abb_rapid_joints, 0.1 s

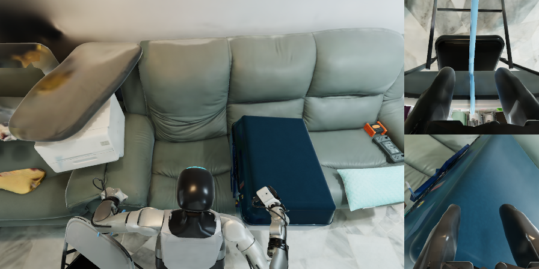R joints 45 -47 -51 -30 24 6 32, 186 -309 838, 84 13 -53, 41 -79 46, 41. L joints -11 71 -22 8 -6 60 -57, 79 398 720, -31 17 -94, -49 -87 1, 42. Camera -173 -50 1846, 54 3 -84, 3 -100 -1
T_ROB_R: MoveAbsJ [45.5,-46.9,-51.1,-29.9,24.2,6.2,32.2], vmax, fine, tool0;
T_ROB_R: g_MoveTo 41.1;
T_ROB_L: MoveAbsJ [-10.6,70.6,-22.1,8.4,-6.3,60.3,-56.9], vmax, fine, tool0;
T_ROB_L: g_MoveTo 42.4;

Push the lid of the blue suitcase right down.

Stop;
